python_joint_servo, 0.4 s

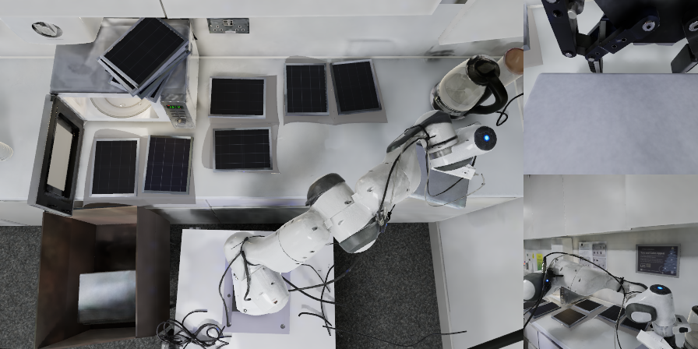R joints -55 41 -4 -74 16 124 -52, 453 -642 72, 25 -6 -97, -24 -97 0, 88. Camera -14 3 1410, 25 -1 -97, 3 -100 2
arm.servo_j([-0.952, 0.722, -0.071, -1.290, 0.285, 2.168, -0.903])
arm.gripper.move(0.088)

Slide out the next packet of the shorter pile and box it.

arm.servo_j([-0.985, 0.644, -0.071, -1.415, 0.302, 2.208, -0.966])
